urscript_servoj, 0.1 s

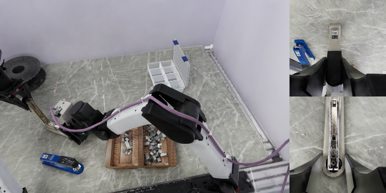R joints 60 128 80 15 -1 0, 286 195 21, 41 73 -55, 87 -49 0, 38. L joints 11 123 116 -89 5 -51, 370 335 132, -7 -12 -99, 88 -47 0, 27. Camera -137 -12 711, 62 -11 -77, -18 -98 0
servoj([1.0476, 2.2385, 1.3969, 0.2555, -0.0099, -0.0087]) # right
rq_move(146) # right
servoj([0.1955, 2.1405, 2.0244, -1.5532, 0.0940, -0.8825]) # left
rq_move(176) # left

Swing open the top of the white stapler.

servoj([1.0465, 2.2376, 1.3960, 0.2486, -0.0146, -0.0062]) # right
rq_move(166) # right
servoj([0.2536, 2.2693, 2.1228, -1.5710, 0.1217, -0.7934]) # left
rq_move(189) # left
